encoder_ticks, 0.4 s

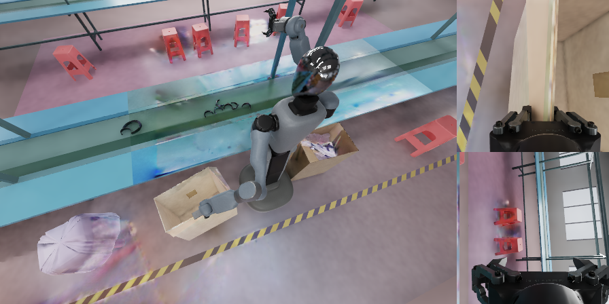R joints 20 72 1 92 -57 -30 -80, 704 -89 623, 94 19 -27, 28 -6 96, 103. L joints 133 -64 -75 -67 -118 36 -16, -249 689 -143, 4 18 -98, 98 20 7, 24. Camera -431 550 1150, 44 -15 -89, -33 -95 0
2270,2867,2064,3097,1400,1705,1140,103,3565,1326,1195,1284,709,2458,1867,24

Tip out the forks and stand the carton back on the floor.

2270,2867,2064,3097,1400,1705,1140,103,3468,1361,1228,1301,539,2367,1725,0
